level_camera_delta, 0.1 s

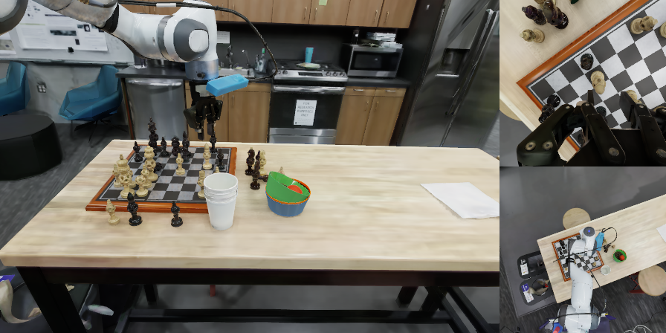R -121 328 770, 2 100 0, -57 1 -82, 40. Camera 467, 2 49 87, 100 -3 0

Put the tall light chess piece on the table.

R499503505500499502500
